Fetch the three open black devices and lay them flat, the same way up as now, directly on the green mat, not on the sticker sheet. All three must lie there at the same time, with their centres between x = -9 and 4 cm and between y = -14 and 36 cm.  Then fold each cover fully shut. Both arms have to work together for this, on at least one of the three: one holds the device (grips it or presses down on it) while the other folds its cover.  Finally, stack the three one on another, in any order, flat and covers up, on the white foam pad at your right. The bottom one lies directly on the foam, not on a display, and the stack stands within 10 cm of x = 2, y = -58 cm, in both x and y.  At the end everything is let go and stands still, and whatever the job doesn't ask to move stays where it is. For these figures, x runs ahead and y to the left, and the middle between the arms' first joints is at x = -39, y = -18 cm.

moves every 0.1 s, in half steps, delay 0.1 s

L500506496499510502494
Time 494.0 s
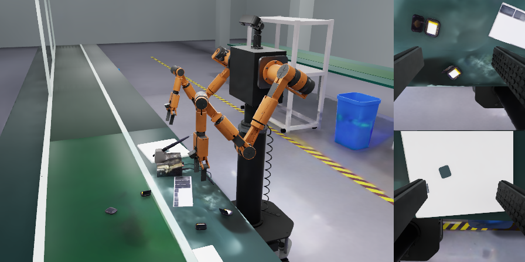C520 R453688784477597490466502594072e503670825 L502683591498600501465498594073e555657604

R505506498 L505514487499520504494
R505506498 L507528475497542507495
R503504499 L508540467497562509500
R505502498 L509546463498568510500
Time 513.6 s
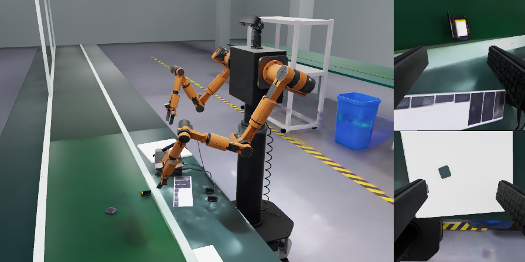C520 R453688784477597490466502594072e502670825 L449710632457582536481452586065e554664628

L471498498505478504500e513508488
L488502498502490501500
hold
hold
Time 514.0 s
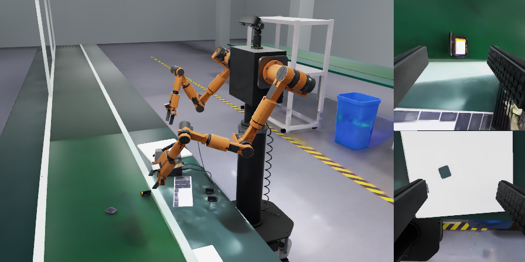C520 R453688784477597490466502594072e502670825 L444710632450580532468448579065e556665630

hold
hold
L493518502500500500460
L486538503500502500460
L472560511500502500468e496496475
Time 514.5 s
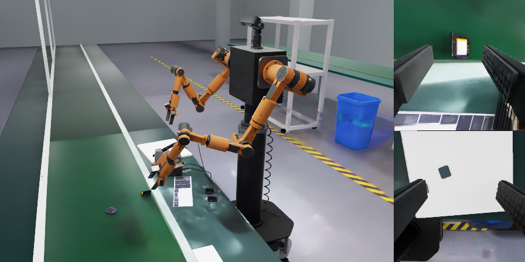C520 R453688784477597490466502594072e502670825 L443713632450581533468448579045e555664629

L461574518500502500488e489490472
L473556516
L483530511
L492510504500500500490
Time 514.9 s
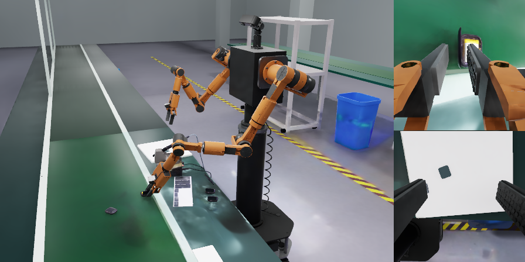C520 R453688784477597490466502594072e502670825 L438727635451581533469449580021e554663626

L503496499500500500490e509504476
L503494499500500500480e513504471
L503496497500500500488
L503496497
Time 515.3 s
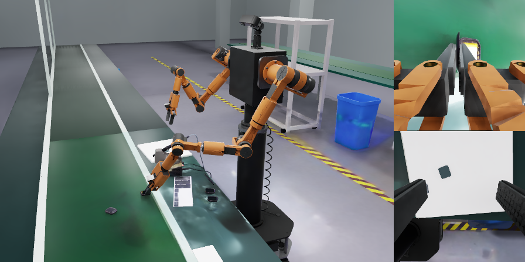C520 R453688784477597490466502594072e502670825 L437725635451580533470448580002e554663623

L502496501
L500476500
L500454500e500496477
L500448500e501496475
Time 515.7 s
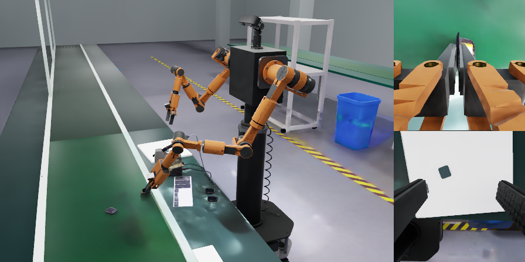C520 R453688784477597490466502594072e502670825 L437721636451580534469448580002e554663622

L501450498
L498472499
L500494500
hold
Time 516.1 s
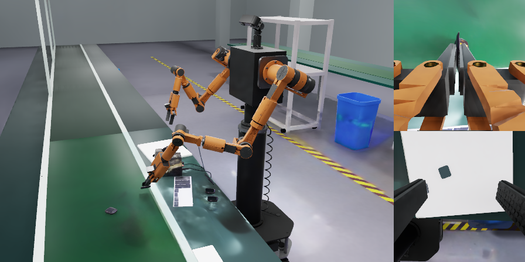C520 R453688784477597490466502594072e502670825 L437714635451580533469448580002e554662619

hold
L514494507500506500497
L529490515500510500497
L561488531498522499497
L592484545496534499497
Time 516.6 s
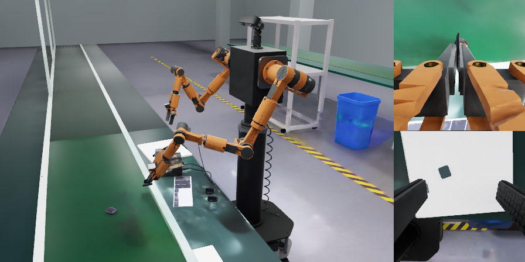C520 R453688784477597490466502594072e502670825 L444711639454580537477449583002e557664618

L607490551496538499497
L615500553498540499497
L618504557498542499497
L618504555496542499497
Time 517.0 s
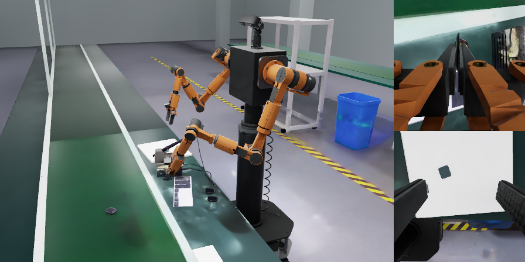C520 R453688784477597490466502594072e502670825 L465709649465581546500451587002e566668615

L614500555497542501497
L616502556497542501497
L616504554496540499497
L616504554496540499497
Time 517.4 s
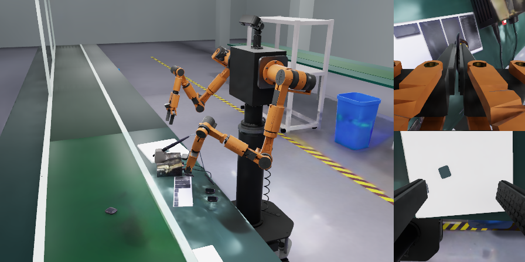C520 R453688784477597490466502594072e502670825 L490710662481583553528453584002e576672612

L577526533497530501497
L540548508499516502497
L514540492500506500497
L496528483
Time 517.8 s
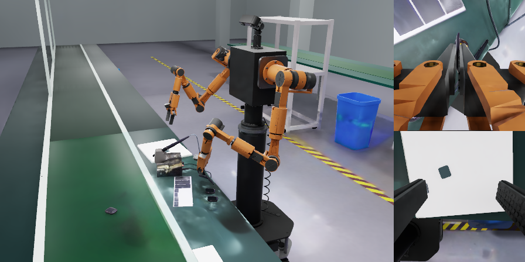C520 R453688784477597490466502594072e502670825 L505716667491583554544454577002e583674610

L489522479
L488520481
L491520484
L492520486
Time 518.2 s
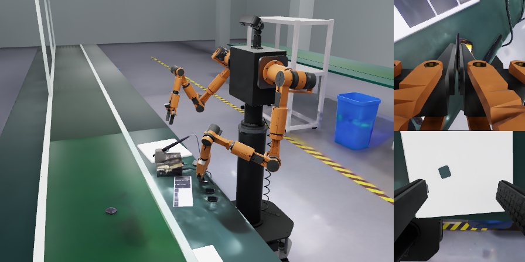C520 R453688784477597490466502594072e502670825 L503722663492584554544454577002e583674609

L495512492500500500521
L499502497500500500521
L500500500500500500518
hold
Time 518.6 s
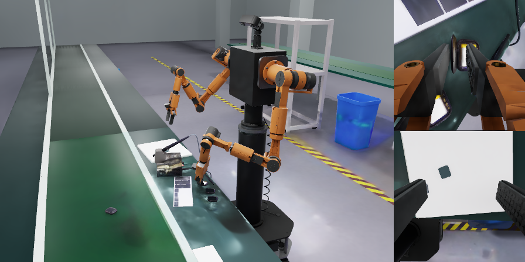C520 R453688784477597490466502594072e502670825 L503724662492584554543454577020e583674608

hold
hold
L495484492
L491468484
L488454476494522500493
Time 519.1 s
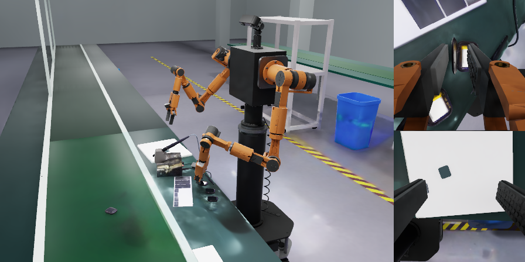C520 R453688784477597490466502594072e502670825 L502722661491583554544454577022e581672607

L485444471487542501493
L489466483482556504495
L496494499478566507500
L499502502479568509500
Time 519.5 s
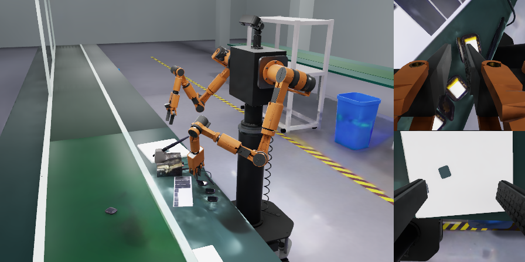C520 R453688784477597490466502594072e502670825 L500714656507589545569463562015e566664601

L499502502481570512500
L501502503481570516500
L501504503483570517500
L502506505487570519500
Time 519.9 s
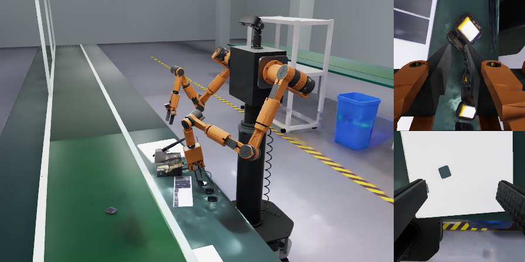C520 R453688784477597490466502594072e502670825 L501716657517595525596478520015e553657602

L500504504490570522500e494504517
L501504503494566521500e508516518
L500504504499562521500
L500504504499546515500
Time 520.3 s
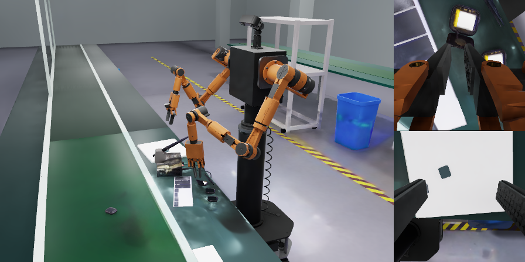C520 R453688784477597490466502594072e502670825 L500715658509599511595495468015e551656604

L499504502499528508500e516522519
L500502500500512504500e517524523
L504502501
hold
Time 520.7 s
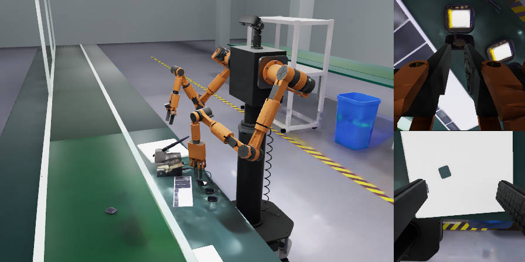C520 R453688784477597490466502594072e502670825 L501717659505599510587500450015e553658605

hold
L491504478485498507500
L481508453471496515500
L490526471483498511500e524528528
L498544495e538542540
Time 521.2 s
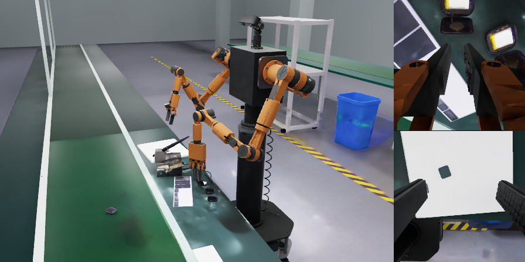C520 R453688784477597490466502594072e502670825 L498718653498600498588501452015e554659606

L512526519
L520500533
L518490532e515524551
L517490530e519528558
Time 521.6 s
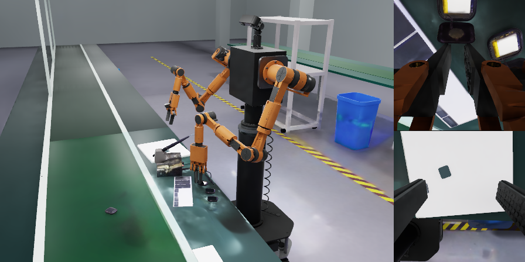C520 R453688784477597490466502594072e502670825 L500721657498600497588501452015e559665614

L518498532
L517506528
L516514527e521520540
L514520525e526522546
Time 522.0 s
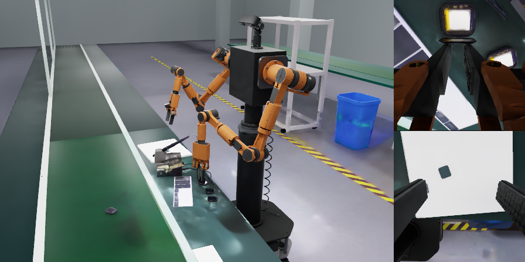C520 R453688784477597490466502594072e502670825 L504721663498600497588501452015e561669621

L513524522
L509526516
L505522508
L503518503e519512524
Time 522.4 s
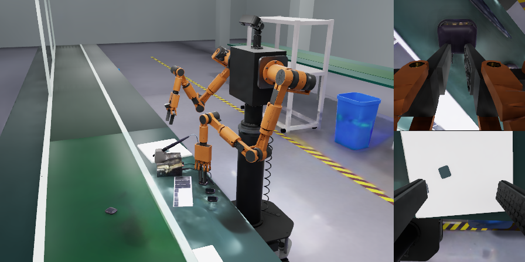C520 R453688784477597490466502594072e502670825 L506726667498600498588501453015e565672627

L502510501e517512528
L501504503
L503484493505500498500
L506466483508500495500
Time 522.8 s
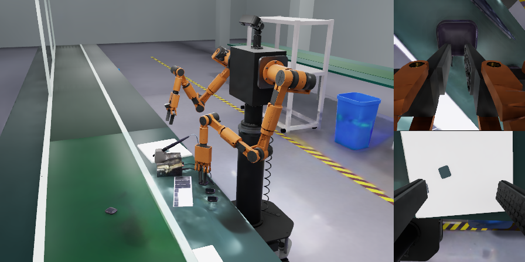C520 R453688784477597490466502594072e502670825 L506727667498600498588501452015e568673630

L515448448513488494500
L523436415515476493500
L529464393510464495500
L530490385505452498500
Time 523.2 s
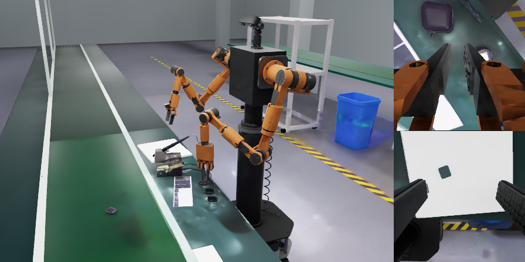C520 R453688784477597490466502594072e502670825 L510717654502600508593501464015e570673624

L525498415503464499500
L516500446502478501500
L509500476503490499500
L502500494
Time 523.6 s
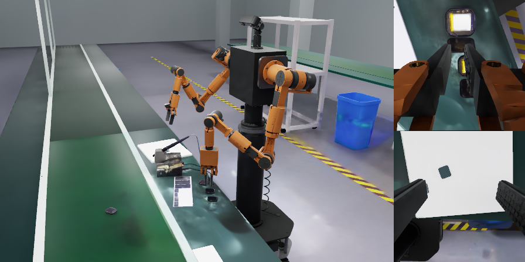C520 R453688784477597490466502594072e502670825 L514716637501599511599501487015e577675617

hold
hold
hold
R500496483499496502495 L499504478484500503500
R499490468499494504495 L497508456468498505500
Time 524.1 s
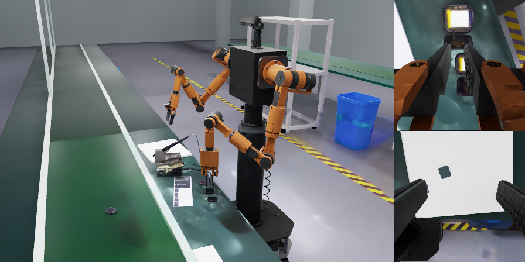C520 R453688784477597489465502594072e501669823 L514717636500600507599501487015e578675617

R497478433497486507495 L498528476480500503500
R495468404497478509500 L501546496
R494460385494474511500 L503524516
R495458375493474512500 L504496529
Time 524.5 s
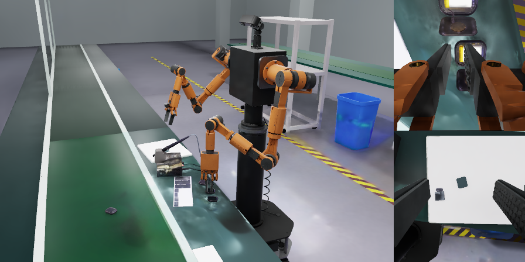C520 R452682768473595484454502589067e498668815 L514722633499600497599501487015e579675616

R501460372493472514500 L505490534
R502462373491470512500e475480435 L505490534
R510464369491470512500e481482437 L505496534
R516468371491470514500 L503504531
